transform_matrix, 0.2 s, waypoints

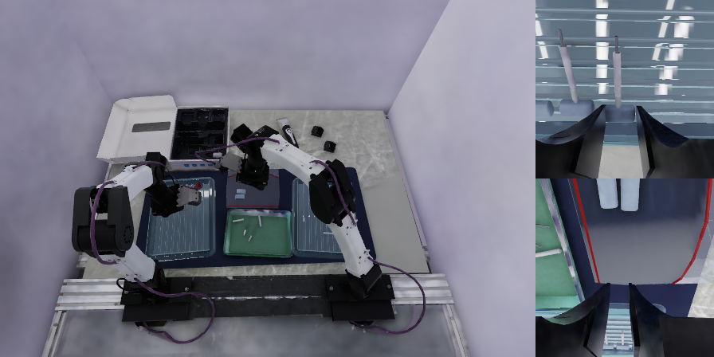R 328 -2 84, 0 19 -98, 100 -7 -1, 20. L 263 314 30, 3 -19 -98, -100 -9 -1, 31. Camera -177 2 965, 52 -3 -86, -2 -100 3
right matrix: 0.074 0.997 0.000 0.328 0.980 -0.073 0.185 -0.002 0.185 -0.014 -0.983 0.084; gripper: 0.020
left matrix: 0.091 -0.996 0.025 0.263 -0.978 -0.094 -0.187 0.314 0.188 -0.008 -0.982 0.030; gripper: 0.031

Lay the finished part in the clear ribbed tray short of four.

right matrix: 0.074 0.997 0.001 0.329 0.980 -0.073 0.184 -0.002 0.183 -0.013 -0.983 0.084
left matrix: 0.089 -0.996 0.004 0.261 -0.978 -0.088 -0.188 0.313 0.188 0.013 -0.982 0.024; gripper: 0.000
